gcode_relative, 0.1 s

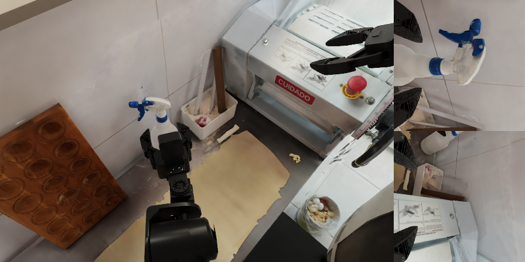R 379 -232 395, 80 10 -59, 13 -99 0, 92. L 586 102 209, 84 -48 -26, -50 -87 0, 76. Camera 241 324 804, 38 -39 -84, -71 -71 1

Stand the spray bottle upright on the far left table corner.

T2 G91 G1 X0.8 Y-1.0 Z-0.9 A0.0 B0.0 C0.0 S71.7
